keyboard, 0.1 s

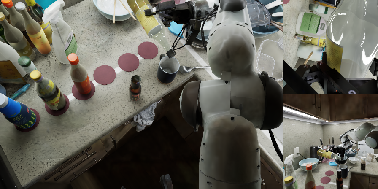R 64 645 562, -98 10 -16, -7 -97 -22, 67. Camera 853, 7 92 38, 100 -7 0

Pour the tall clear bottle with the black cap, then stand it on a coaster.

> a1 x40
